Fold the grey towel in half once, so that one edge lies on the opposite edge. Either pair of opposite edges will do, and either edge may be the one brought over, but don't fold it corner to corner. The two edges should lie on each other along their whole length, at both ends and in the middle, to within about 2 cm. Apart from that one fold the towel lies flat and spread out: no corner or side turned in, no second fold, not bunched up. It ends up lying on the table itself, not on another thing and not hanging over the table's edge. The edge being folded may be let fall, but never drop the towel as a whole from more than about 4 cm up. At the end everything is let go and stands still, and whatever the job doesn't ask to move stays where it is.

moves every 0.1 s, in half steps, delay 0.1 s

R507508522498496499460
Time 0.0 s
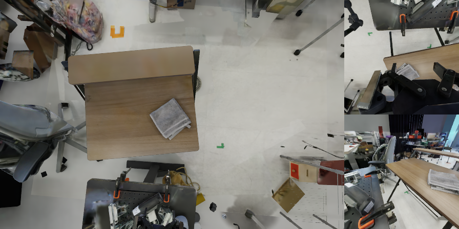C586 R483637176502597522401499512090e445533056

R512514542498490499460
R526530586496482499460
R536544620494476498460
R547560650491470499466
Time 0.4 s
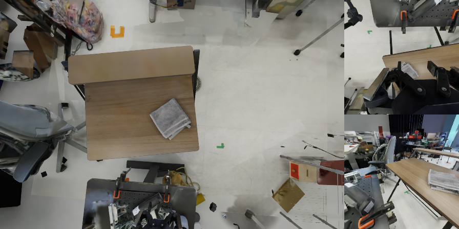C586 R484638183502598522400500506058e448531066

R555574667488468499476
R558584676487466498486
R561588681488466496500
R563594683489466495500
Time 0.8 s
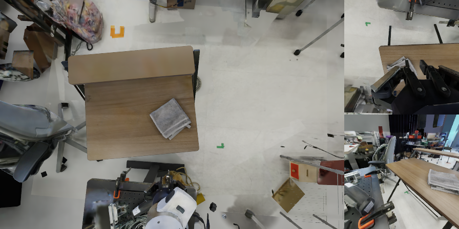C586 R490647205499599516401500490034e455530095

R560596683491466496500
R560600680491464496500
R557600678490464498500
R553604676488464499500
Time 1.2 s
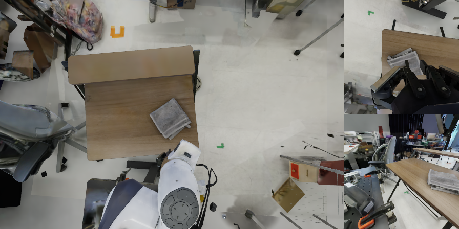C586 R498661229500599512404503473034e458540125

R553606676487464501500
R552606667489466502500
R551606662489468502500
R544594640492472504500
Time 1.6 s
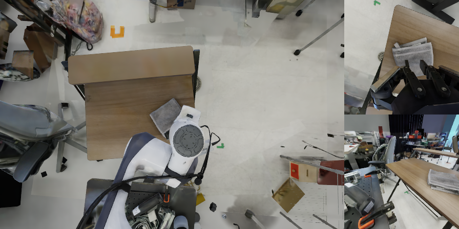C586 R505677254500600506410502456034e463561149

R538582621493476503500
R529558591496482502500
R524540568496486502500
R516520543498492503500
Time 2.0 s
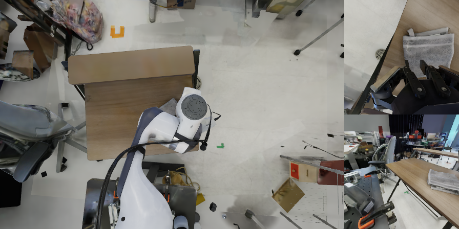C586 R508686266499600503414501449034e467577159

R512506525499494502500
R509500511
R505498503
R504498498
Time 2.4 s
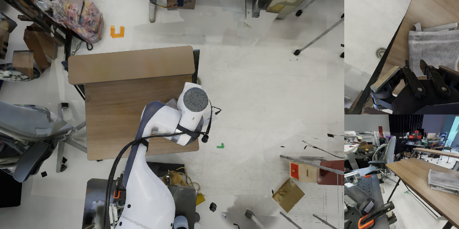C586 R509687270499600504414501449034e468583161

R503500495
R505502496
R505502496
hold
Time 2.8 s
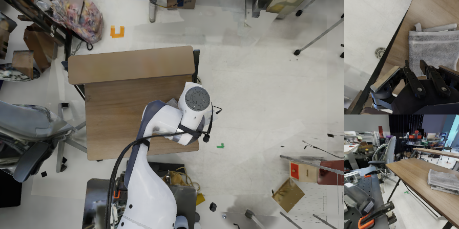C586 R510687269498600503415500447034e469584161

hold
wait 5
R502522497
R506544495
R506562495
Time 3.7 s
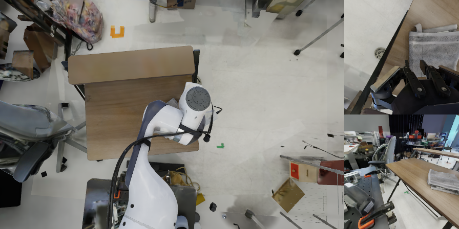C586 R510688269498600502415499447034e469585161

R507572500
R507566507
R506556512
R507542515506500499500
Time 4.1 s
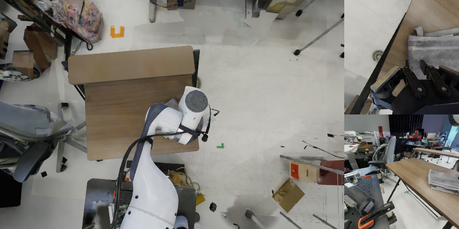C586 R510698266498600500415498447034e470589162

R506530516506500499500
R507520517507500500500
R506514516507500500500
R507510515507500500466
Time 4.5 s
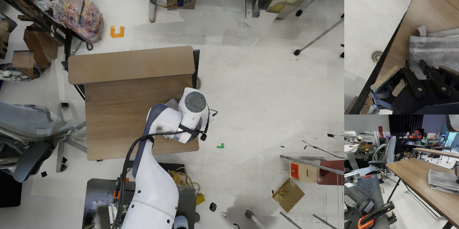C586 R510702267497600500415498447033e470593163

R505506513507500497466
R505506513507500497468
R504506512506500499479
R503508509506500499488
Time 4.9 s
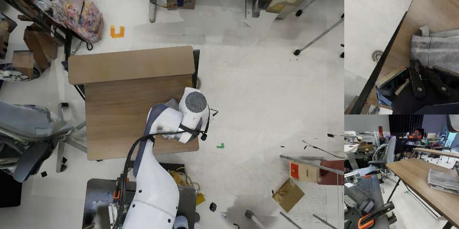C586 R510702268498600501415499447009e470593163

R503506509506500499491
R503504507503500499491
R499502502502500501491
hold
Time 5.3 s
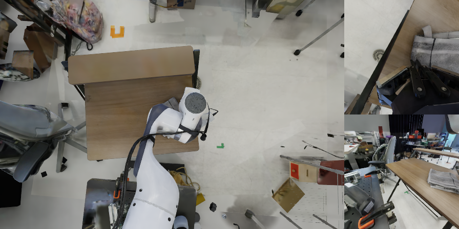C586 R511703268498600502415500447009e470594163

hold
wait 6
R498486499
R497472498
R490450493501502498491
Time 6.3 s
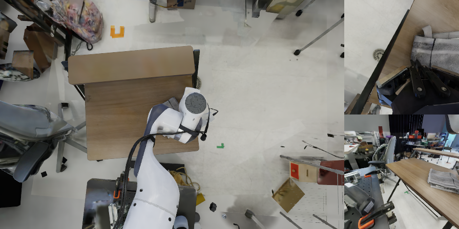C586 R511702269498600503415500447009e470592162

R484430489502502497491
R468414476504502491491
R455408464506502485491
R440410446510502475491
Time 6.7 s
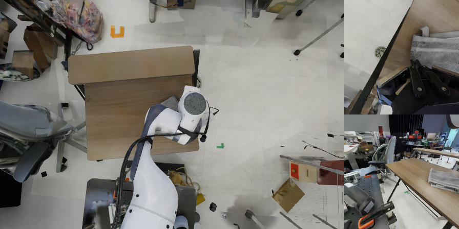C586 R508695271500600508416504446009e467585161

R433414432513504468491
R424428416513504463491
R420438405517506461491
R442454416512506472491
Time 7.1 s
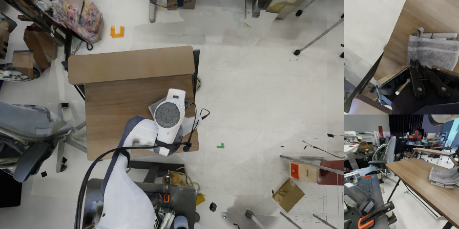C586 R498686267517597517419524447009e456569156

R442466416515506471491
R444474420518506467491
R462478435515506474491
R448490437518506471491
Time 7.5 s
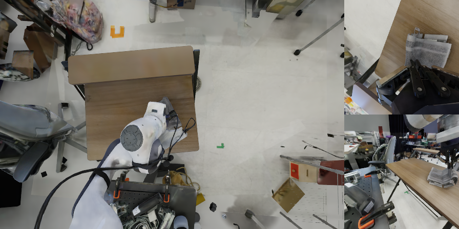C586 R489684258532591525424541449009e441561151

R445498442523506467491
R462494457519506472491
R456508462522504469491
R460518470524504466491
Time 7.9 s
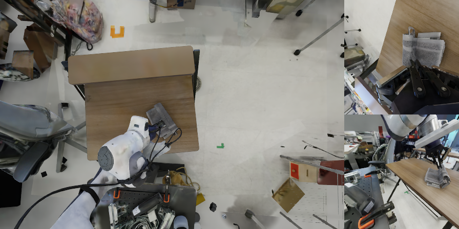C586 R480686250544584532430554454009e423562147

R478510482521504470491
R478516490523502467491
R482514497524502468491
R488510504523502470491
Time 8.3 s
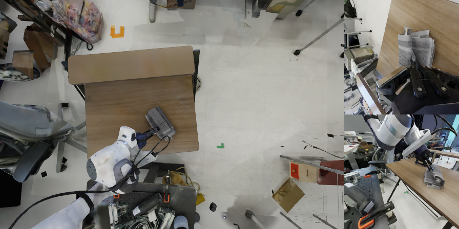C586 R475692244555575537438567459009e403573144

R488508506522502472491
R489502512523502474491
R493496517520502478491
R494490520520500482491
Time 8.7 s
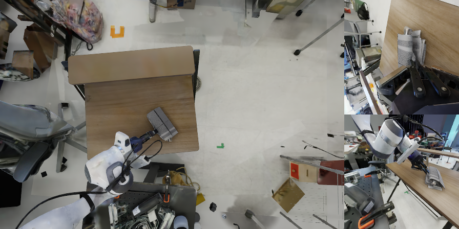C586 R473697242564565542446576463009e390587140

R494488520517500485491
R492488521516500487491
R491488520515500489491
R488490521514500490491
